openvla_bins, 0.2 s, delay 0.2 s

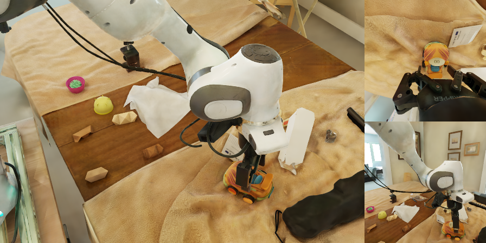R 171 133 858, 9 74 67, 52 -61 61, 85. Camera 777, 0 -69 -72

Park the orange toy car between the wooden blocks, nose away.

128 129 129 128 128 128 245
